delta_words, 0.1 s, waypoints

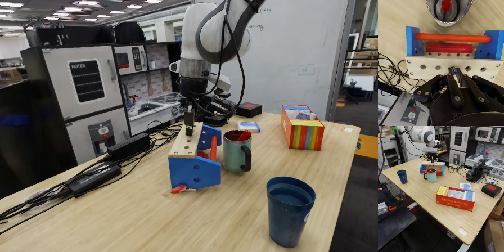R -14 248 596, -14 99 1, -13 -1 -99, 17. Camera 386, -2 36 93, 100 6 0

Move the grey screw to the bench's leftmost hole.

R right 5 up 50 near 5 tipaway 0 close 17
